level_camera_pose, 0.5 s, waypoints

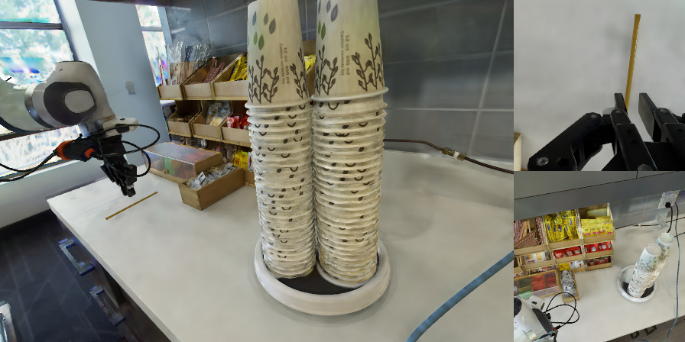R -406 290 647, 5 100 7, -87 1 50, 20. Camera 341, -4 38 92, 99 11 0
R399572412505600507413501550020

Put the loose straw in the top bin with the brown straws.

R398582413500600500417500555020
